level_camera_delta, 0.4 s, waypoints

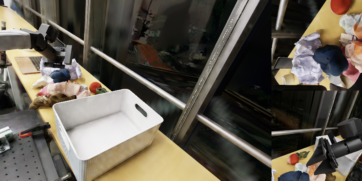R -384 351 759, 9 64 77, 12 76 -64, 58. Camera 560, 11 49 87, 97 -22 0

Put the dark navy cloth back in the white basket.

R501431469503491485502
